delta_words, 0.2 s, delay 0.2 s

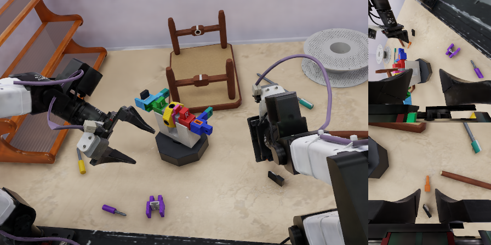R 98 655 504, -13 66 74, 99 0 17, 41. L -188 565 471, 77 55 -32, -62 55 -56, 77. Camera 701, -12 73 68, 99 16 0

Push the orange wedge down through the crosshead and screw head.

R left 3 down 11 away 3 tipaway 1 cw 1 close 1 L right 0 tipaway 0 open 1
